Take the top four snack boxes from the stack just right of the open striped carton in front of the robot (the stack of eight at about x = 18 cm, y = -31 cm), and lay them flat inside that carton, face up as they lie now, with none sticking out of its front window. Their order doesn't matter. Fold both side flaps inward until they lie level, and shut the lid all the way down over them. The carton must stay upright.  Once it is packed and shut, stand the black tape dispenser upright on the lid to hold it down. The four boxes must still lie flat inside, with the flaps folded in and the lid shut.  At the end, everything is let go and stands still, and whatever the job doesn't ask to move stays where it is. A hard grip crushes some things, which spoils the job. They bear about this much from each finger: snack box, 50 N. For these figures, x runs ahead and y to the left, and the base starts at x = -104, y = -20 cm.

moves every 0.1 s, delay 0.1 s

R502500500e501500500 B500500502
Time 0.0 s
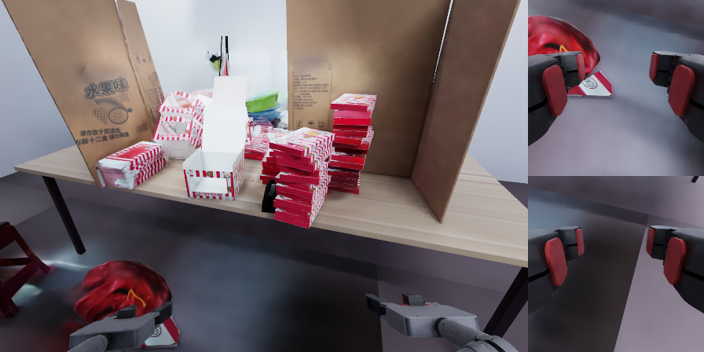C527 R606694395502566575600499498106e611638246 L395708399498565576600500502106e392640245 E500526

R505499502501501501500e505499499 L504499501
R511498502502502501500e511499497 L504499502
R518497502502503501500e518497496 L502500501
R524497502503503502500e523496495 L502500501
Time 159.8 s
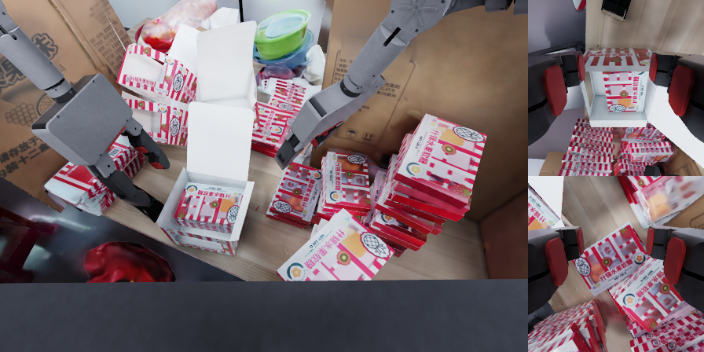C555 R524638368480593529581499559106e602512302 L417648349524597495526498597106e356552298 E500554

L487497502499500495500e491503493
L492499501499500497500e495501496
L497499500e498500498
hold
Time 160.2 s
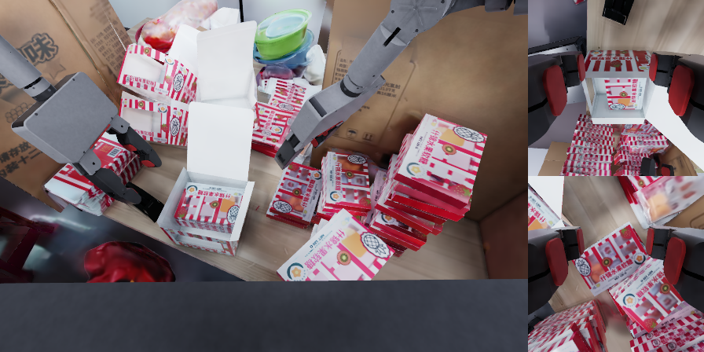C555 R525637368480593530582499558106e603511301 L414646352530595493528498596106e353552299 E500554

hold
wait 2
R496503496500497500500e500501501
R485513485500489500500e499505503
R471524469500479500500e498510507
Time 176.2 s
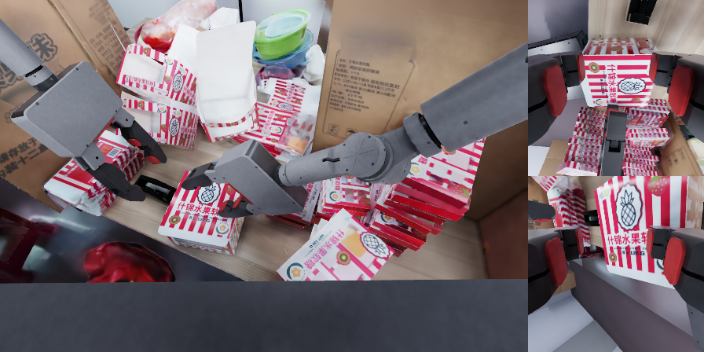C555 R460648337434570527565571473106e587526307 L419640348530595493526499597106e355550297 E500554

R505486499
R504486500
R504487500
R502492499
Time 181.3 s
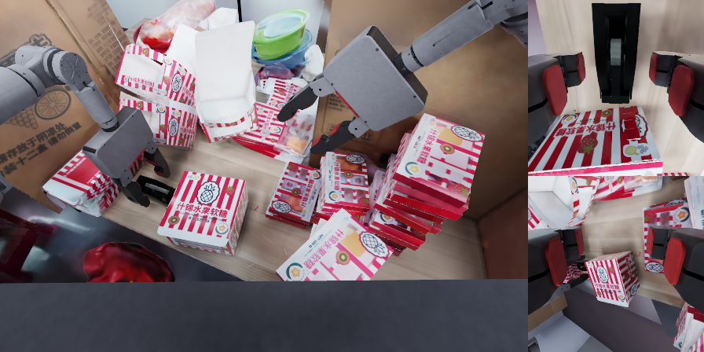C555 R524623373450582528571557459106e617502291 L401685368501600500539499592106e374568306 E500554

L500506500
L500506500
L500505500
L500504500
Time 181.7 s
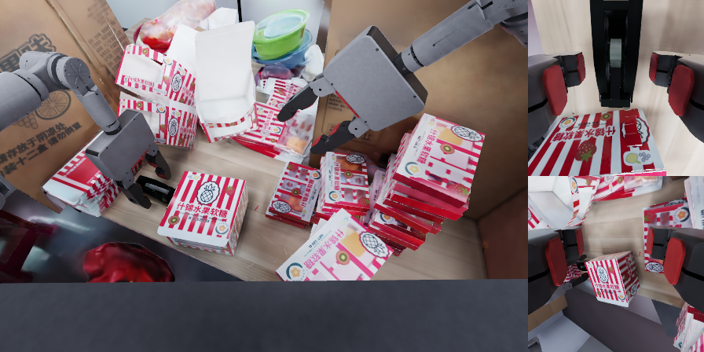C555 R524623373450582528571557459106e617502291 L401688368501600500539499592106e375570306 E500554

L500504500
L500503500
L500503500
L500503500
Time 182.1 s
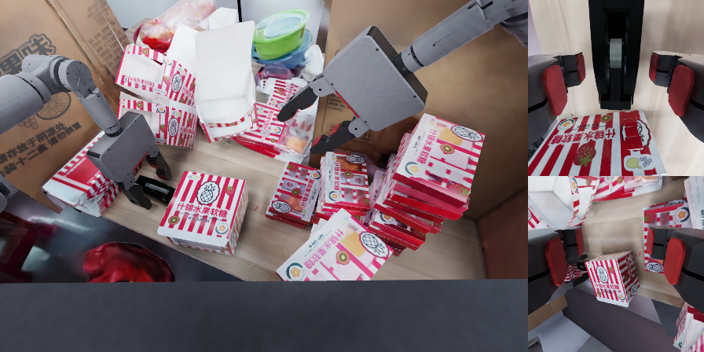C555 R524623373450582528571557459106e617502291 L401689368501600500539499592106e375571306 E500554

L500503500
L500504500
L499504500
L500504500
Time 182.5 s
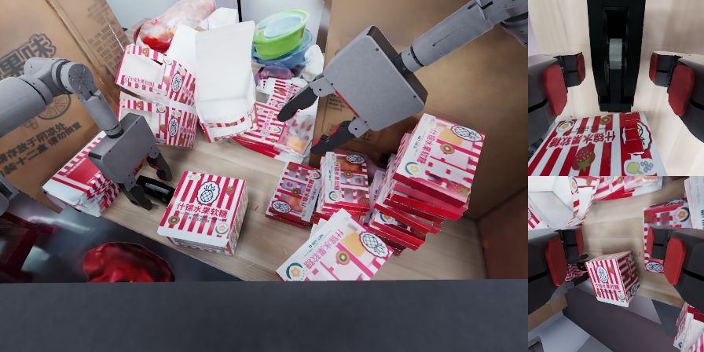C555 R524623373450582528571557459106e617502291 L401691368501600500539499592106e376571306 E500554

L500504500
L500503500
L500503500
L500502500
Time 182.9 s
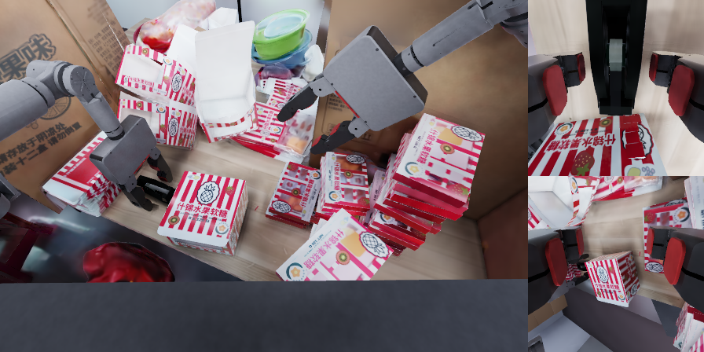C555 R524623373450582528571557459106e617502291 L401692368501600500539499592106e376572306 E500554

hold
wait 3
L500499500500500500460
L500499500500500500460
L501498501500500500460
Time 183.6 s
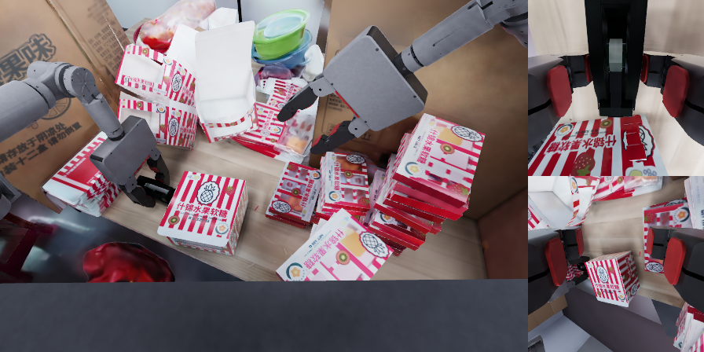C555 R524623373450582528571557459106e617502291 L401693368501600500540500592068e376572306 E500554

L500498500500500500460
L500498500500500500460
L500497500500500500460
L500496500500500500460
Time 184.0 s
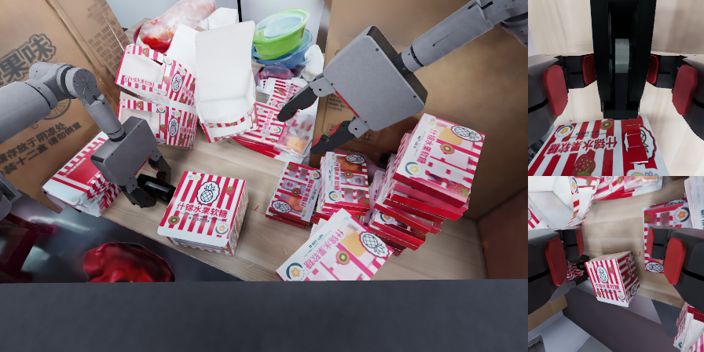C555 R524623373450582528571557459106e617502291 L401693368500600500540500592052e376572306 E500554

L500494500500500500460
L500490500500500500460
L500486500
L500485501
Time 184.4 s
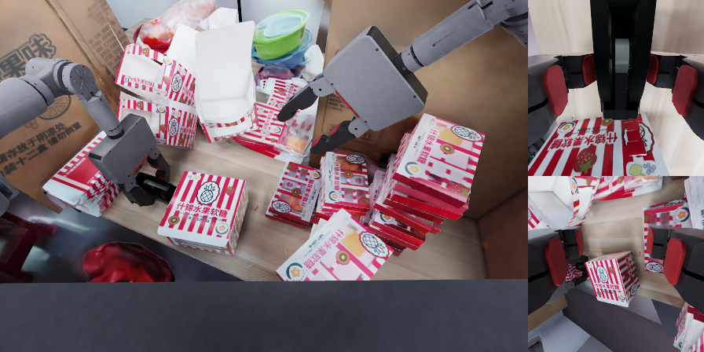C555 R524623373450582528571557459106e617502291 L401690368500600500540500592052e376571306 E500554

L500485501
L500485500
L500485500
L500485500
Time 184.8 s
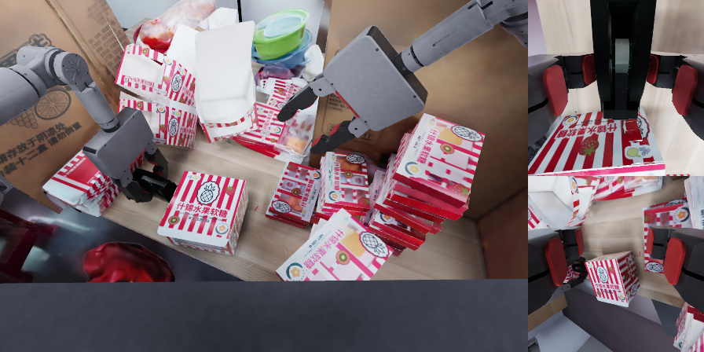C555 R524623373450582528571557459106e617502291 L401684368500600500540500592052e375568306 E500554

L500485500
L500485500
L500485500
L500485500
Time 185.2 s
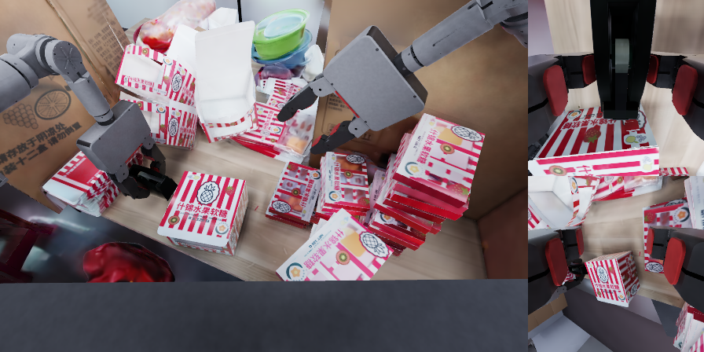C555 R524623373450582528571557459106e617502291 L401678368500600500540500592052e374565306 E500554

L500485501
L500485501
L501485500
L501485500
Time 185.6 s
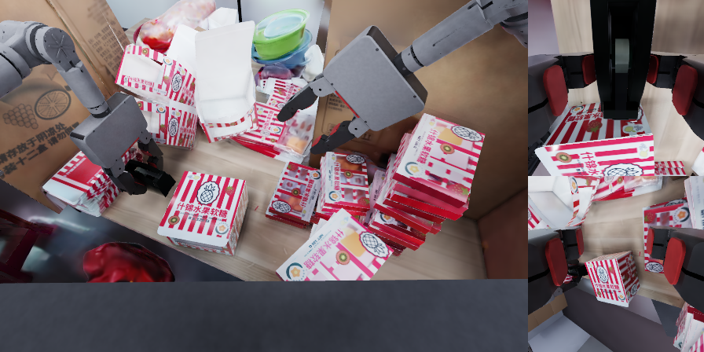C555 R524623373450582528571557459106e617502291 L400673368500600500540500592052e374562306 E500554

L500485500
L500485500
L500485500
L500485500
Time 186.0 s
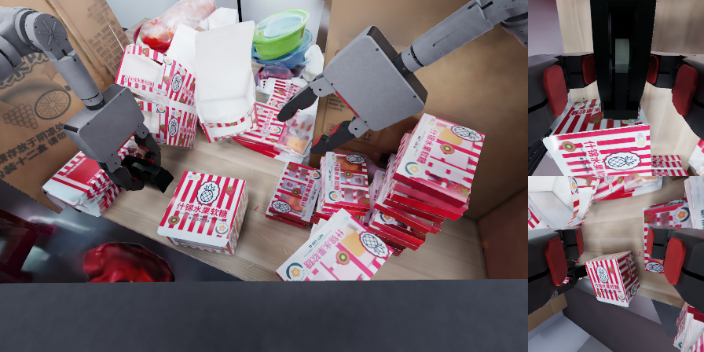C555 R524623373450582528571557459106e617502291 L400667368500600500540500592052e374559307 E500554

L500485500
L500485500
L500485500
L501485500
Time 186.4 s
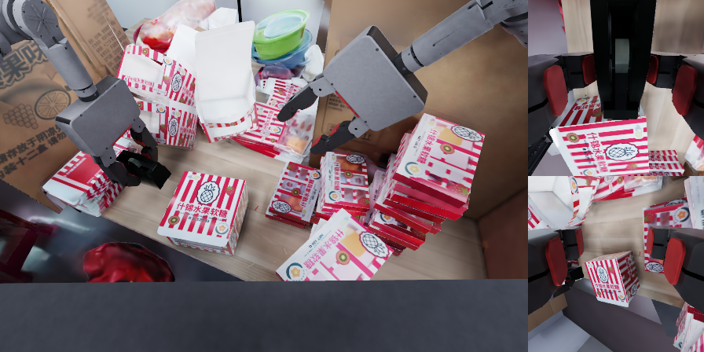C555 R524623373450582528571557459106e617502291 L400661368500600500540500592052e374556307 E500554

L501485500
L500487500
L500489500
L501494500
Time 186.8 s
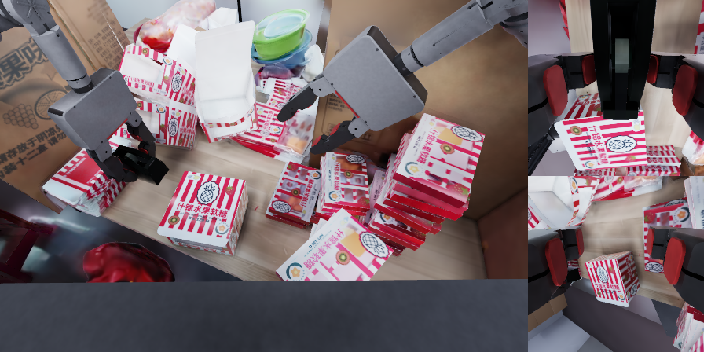C555 R524623373450582528571557459106e617502291 L400655368500600500540500592052e374553307 E500554

L501498500
hold
hold
L518499497500504500490e508499503
L562498487500515500490e523497507
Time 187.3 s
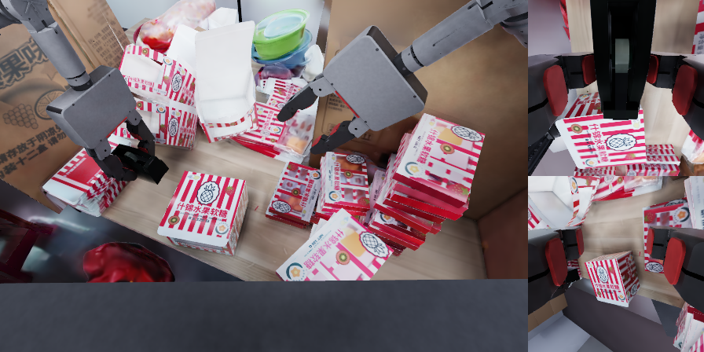C555 R524623373450582528571557459106e617502291 L401654368500600500540500592052e376552307 E500554

L606497468500528500490e539496510
L622498446500534500490e546496509
L605500437500531500490e542496506
L565501452500521500490e529497503
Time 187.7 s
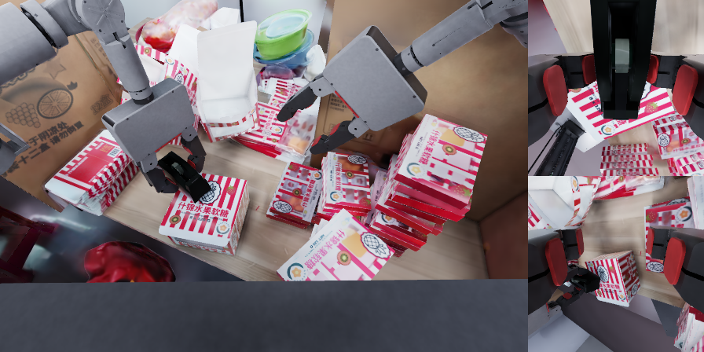C555 R524623373450582528571557459106e617502291 L443654352500600500572500569052e389551310 E500554

L525501480500508500490e513498501
L504500497
hold
hold
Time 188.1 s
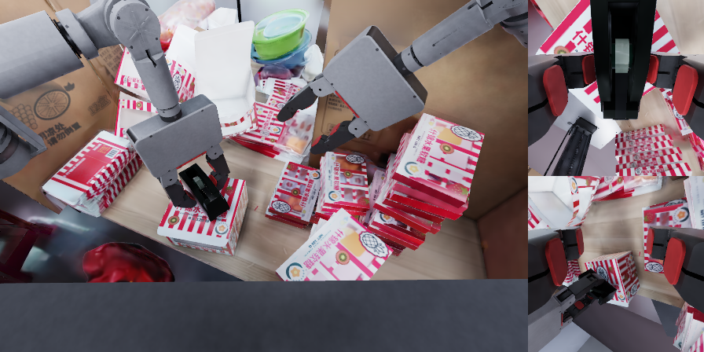C555 R524623373450582528571557459106e617502291 L454654343500600500580500560052e395551311 E500554

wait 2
L500502500
L500504500
L500505500
L500505500
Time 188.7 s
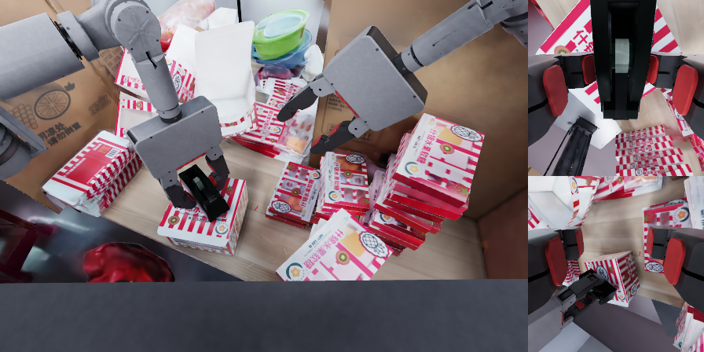C555 R524623373450582528571557459106e617502291 L454655343500600499580500560052e395551311 E500554

L500504500
L500503501
L500504500
L500504500
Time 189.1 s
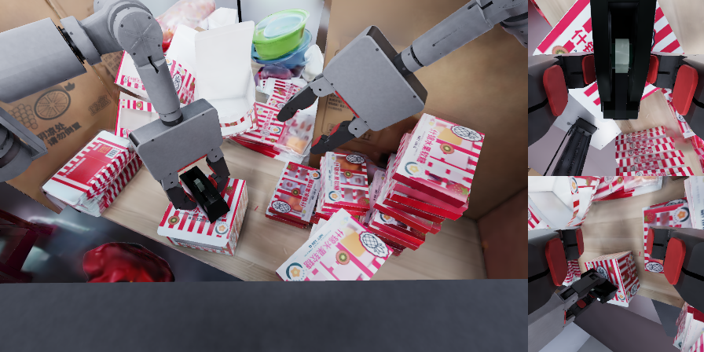C555 R524623373450582528571557459106e617502291 L454657343500600499580501560052e395552311 E500554

L500504500
L500504500
L499503501
L499503501
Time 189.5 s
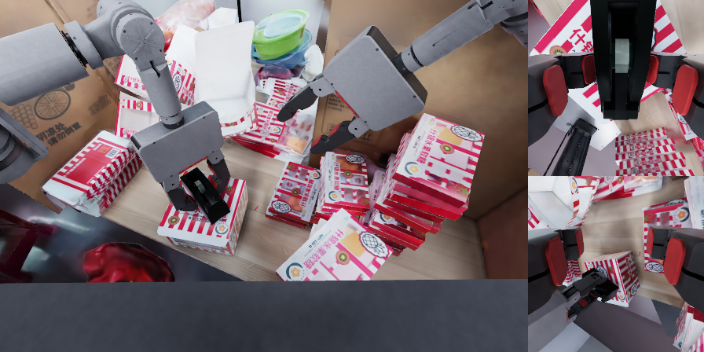C555 R524623373450582528571557459106e617502291 L454659343500600499580500560052e395553311 E500554

L500504500
L500503500
hold
L500501500
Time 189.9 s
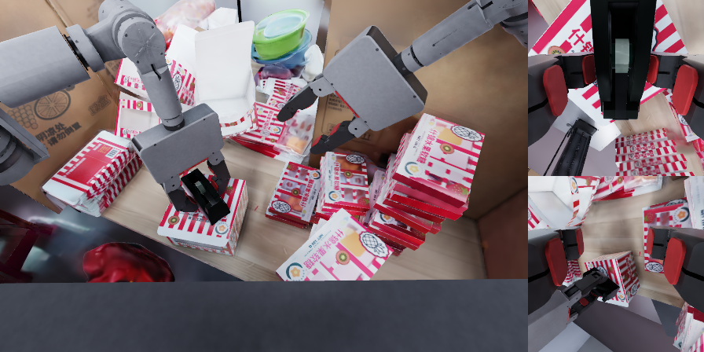C555 R524623373450582528571557459106e617502291 L454660343500600499580500560052e395554311 E500554

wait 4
L500500500500500500540
L500500500500500500540
L500500500500500500540
L500500500500500500522
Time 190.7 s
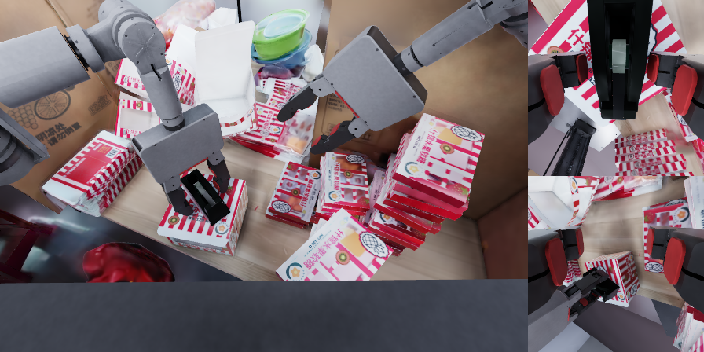C555 R524623373450582528571557459106e617502291 L454660343500600500580500560081e395554311 E500554

L500500500500500500533
L500500500500500500507
hold
hold
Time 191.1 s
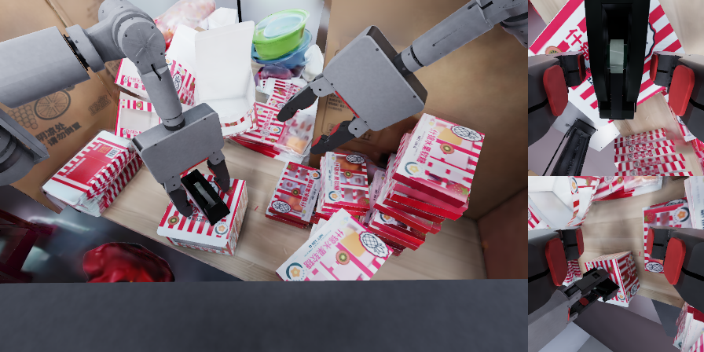C555 R524623373450582528571557459106e617502291 L454660343500600500580500560106e395554311 E500554

hold
L500494500
L500488500
L500485500
L500485500
L500485500
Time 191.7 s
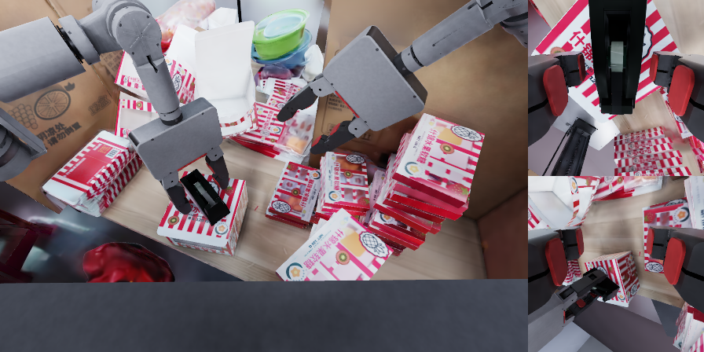C555 R524623373450582528571557459106e617502291 L454656344500600500580500560106e395552311 E500554

L500485500
L500485500
L500486500
L500486500
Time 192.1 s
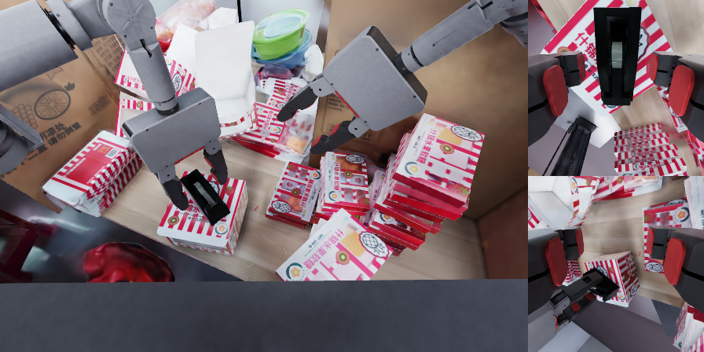C555 R524623373450582528571557459106e617502291 L454650344500600500580500560106e395548310 E500554

L500485500
L501485500
L501486500
L500486499
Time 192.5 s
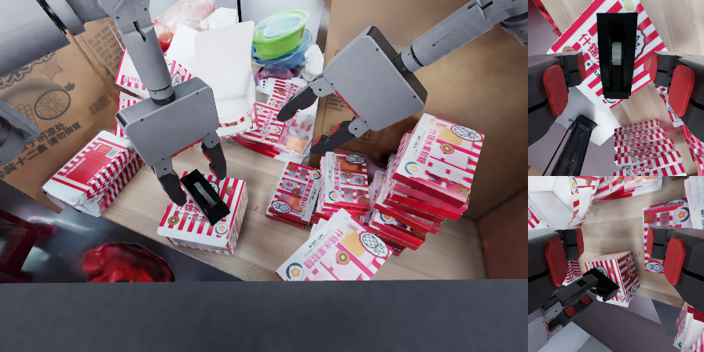C555 R524623373450582528571557459106e617502291 L454644344500600500580500560106e396545310 E500554

L500485500
L500485500
L500486500
L500492500
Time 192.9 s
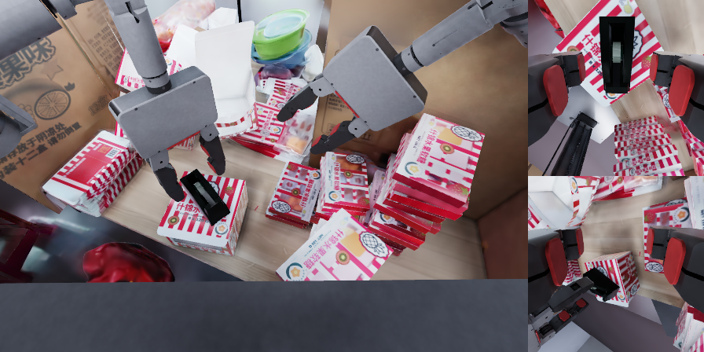C555 R524623373450582528571557459106e617502291 L454638344500600500580500560106e397542310 E500554

L501497500
L500499499
hold
hold
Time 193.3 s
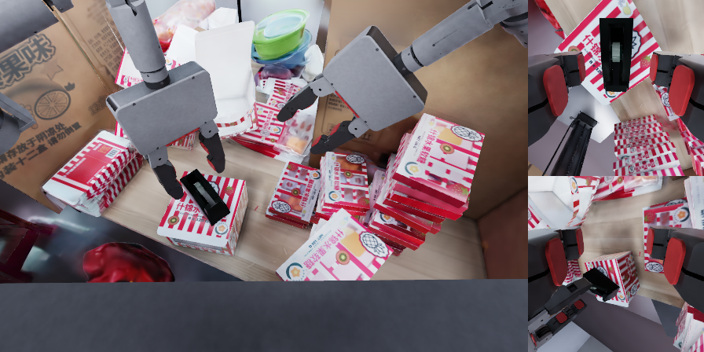C555 R524623373450582528571557459106e617502291 L454636344500600500580500560106e397541309 E500554

hold
hold
hold
hold
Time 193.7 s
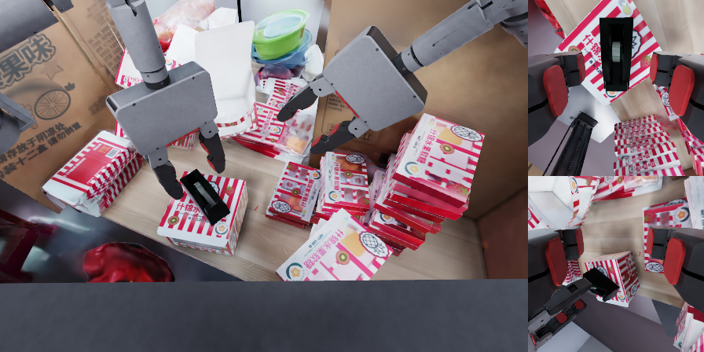C555 R524623373450582528571557459106e617502291 L454636344500600500580500560106e397541309 E500554

hold
hold
hold
hold
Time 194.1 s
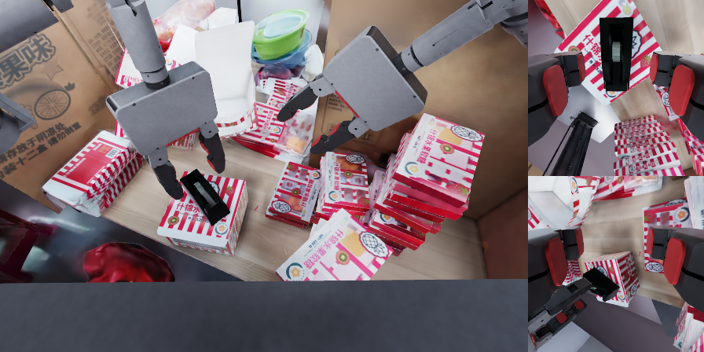C555 R524623373450582528571557459106e617502291 L454636344500600500580500560106e397541309 E500554

hold
hold
hold
hold
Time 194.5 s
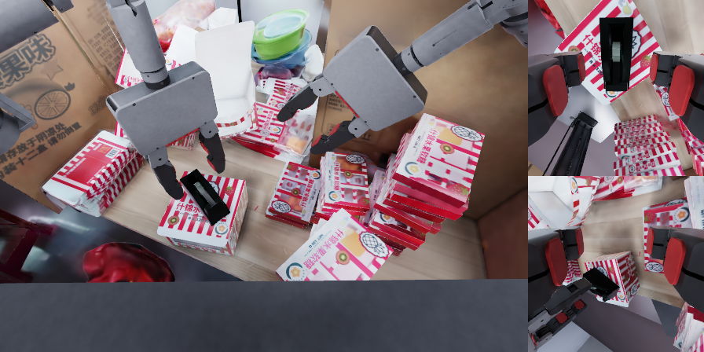C555 R524623373450582528571557459106e617502291 L454636344500600500580500560106e397541309 E500554

done
